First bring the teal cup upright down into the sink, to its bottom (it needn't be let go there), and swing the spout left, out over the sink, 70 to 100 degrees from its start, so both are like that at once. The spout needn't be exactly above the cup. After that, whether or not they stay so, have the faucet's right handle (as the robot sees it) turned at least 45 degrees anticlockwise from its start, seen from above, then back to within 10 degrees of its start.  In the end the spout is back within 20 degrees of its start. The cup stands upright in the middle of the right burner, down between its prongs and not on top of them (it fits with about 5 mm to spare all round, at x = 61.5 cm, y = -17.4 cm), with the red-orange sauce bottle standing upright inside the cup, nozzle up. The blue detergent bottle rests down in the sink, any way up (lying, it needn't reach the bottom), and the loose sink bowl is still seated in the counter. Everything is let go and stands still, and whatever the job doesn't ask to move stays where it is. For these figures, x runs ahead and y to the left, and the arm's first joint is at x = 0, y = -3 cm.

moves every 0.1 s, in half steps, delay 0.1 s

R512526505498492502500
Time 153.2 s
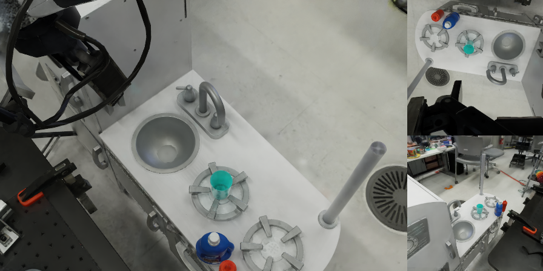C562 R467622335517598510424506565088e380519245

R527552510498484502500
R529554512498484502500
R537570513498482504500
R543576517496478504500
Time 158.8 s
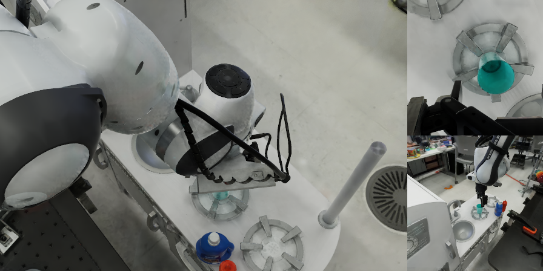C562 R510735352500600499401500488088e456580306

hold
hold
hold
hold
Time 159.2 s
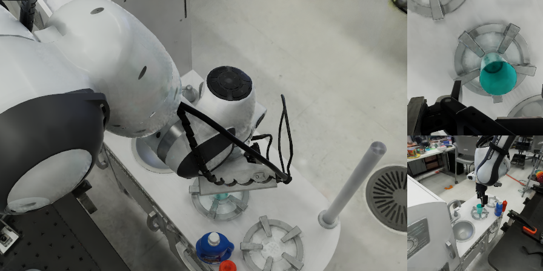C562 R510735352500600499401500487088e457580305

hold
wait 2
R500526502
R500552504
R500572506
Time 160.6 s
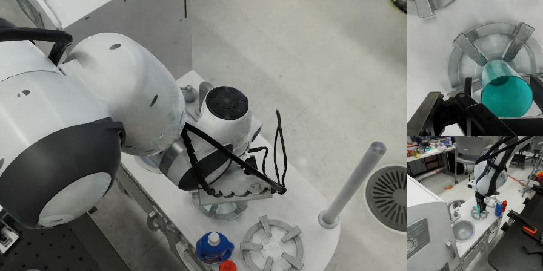C562 R510749353500600500401500487061e458594307

R500500500498502500460
R498500500498502500460
R498502500498502500460
R498502500498502500460
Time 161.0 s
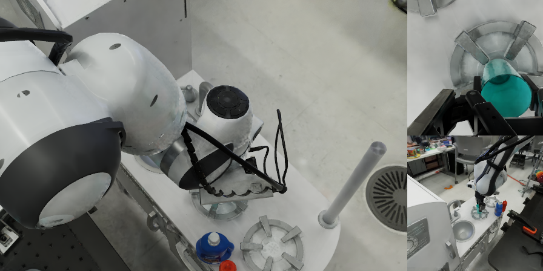C562 R511749353500600500401501487047e458594307

hold
hold
hold
hold
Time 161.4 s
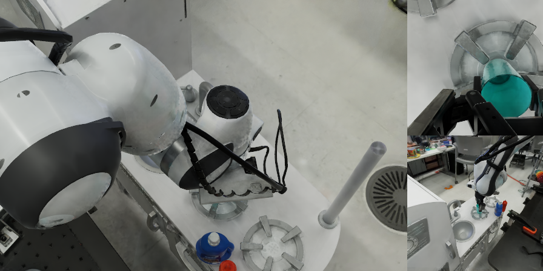C562 R511749353501600500401501488047e458594307

R496492494
R493484492
R493470490
R491456489
R491430489
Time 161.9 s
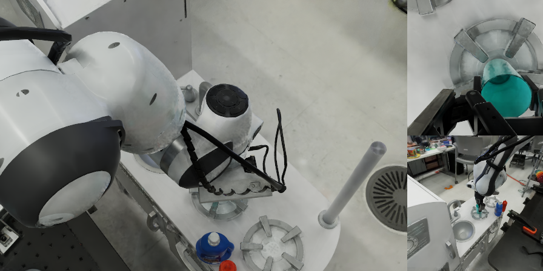C562 R510749354500600500401500488047e458593307

R491408487
R471398508498496502490
R446396528498492502490
R427432543498490502490
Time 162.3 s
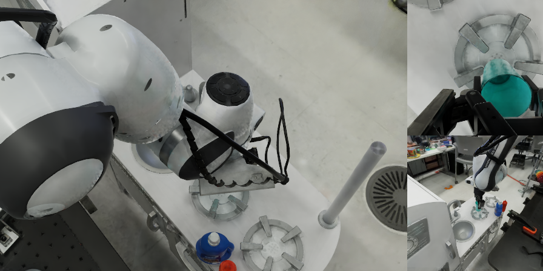C562 R510741356501600501401501488047e456587307

R417468548498490502490
R419500546498490502490
R440508528498492502490
R450516532498492500490
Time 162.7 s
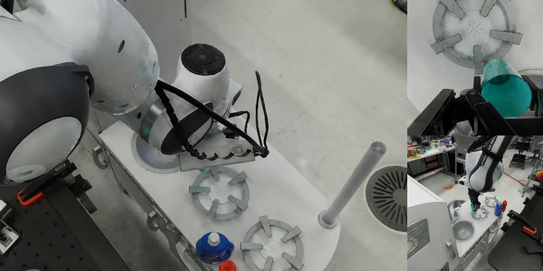C562 R499737366500600500402500482047e451583312

R453524537500492500490
R451530550500490498490
R463526545502492498490
R464528551502492498490
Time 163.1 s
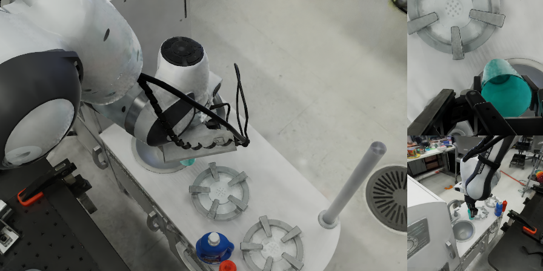C562 R491741371499600499402499478047e448585316

R464530555502492498490
R458534561502492498490
R468528550502494500490
R471544544502494500490
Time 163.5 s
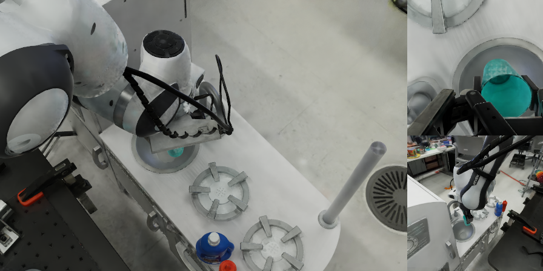C562 R483746379500600499403500474047e444591320

R477556538
R480564535502494500490
R488554529
R496550522
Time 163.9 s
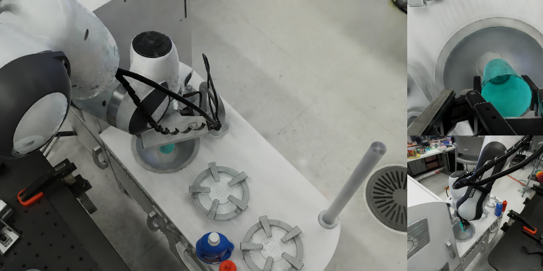C562 R478753384500600499404500472047e441598323

R505544514
R509540509
R509534507
R509530507
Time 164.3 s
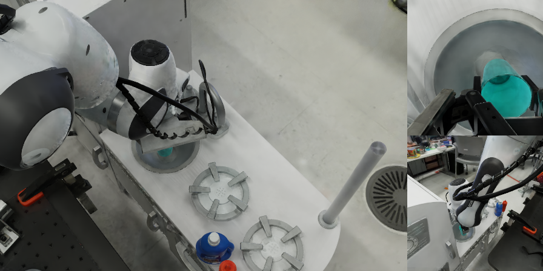C562 R477760385500600500404500471047e440606323

R509520507
R509516507
R507514508
R506514506
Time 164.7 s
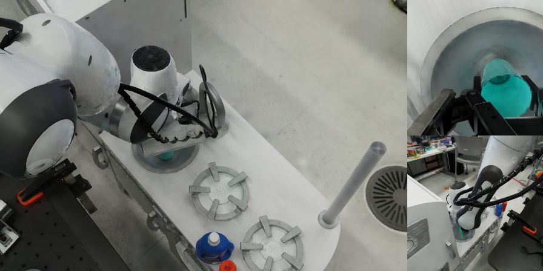C562 R477764386500600500404500471047e440611323

R504516506
R504512504
R504506504
R504502504
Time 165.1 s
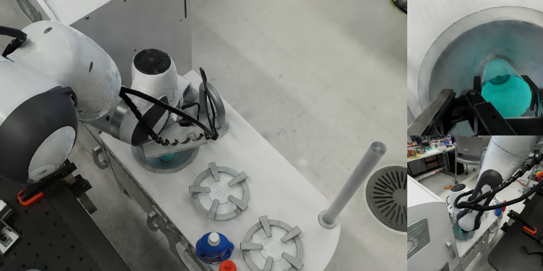C562 R477767386500600500404500471047e440613322

R504498506
R504496504
R502498502
hold
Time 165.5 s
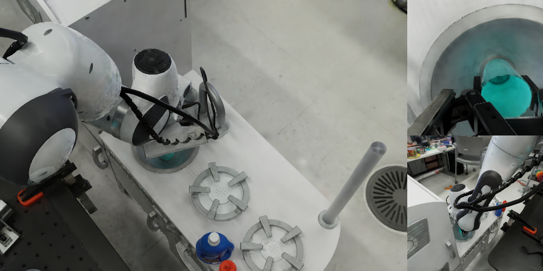C562 R478767386500600500404500471047e440614322

hold
hold
hold
hold
hold
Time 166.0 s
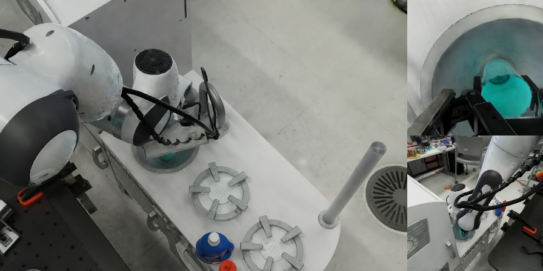C562 R478767386500600500404500471047e440614322

hold
hold
R500498500500500500523
R500496500500500500523
R500490500500500500523
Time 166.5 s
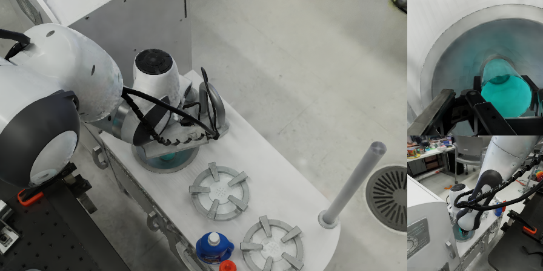C562 R478767386500600500404500471051e440614322

R500484500500500500516
R500448500498500500508
R500414500
R502372496498498500479
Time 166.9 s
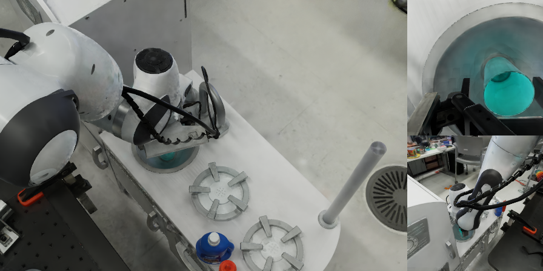C562 R479765387500600501404500471070e440612322

R501344488498498500479
R520336476502498496465
R537338463504496494474
R565358453507494489471
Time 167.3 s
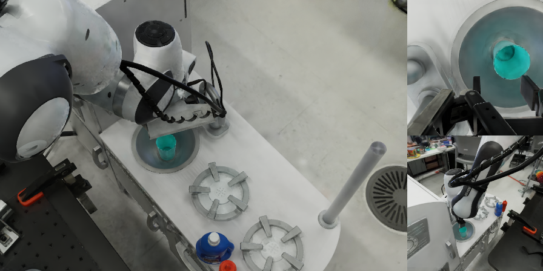C562 R483747390502600502405503470044e442598322

R588376448511492487480
R603394449515492485478
R611404452517490483487
R598422475515492485481
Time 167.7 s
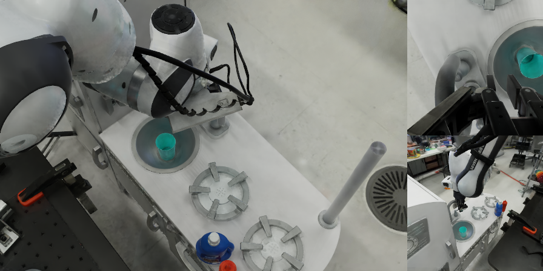C562 R495732387507599507406509467019e446584317

R584436498513492487489
R566450519511494491492
R554470550510496493500
R547488571508496495500
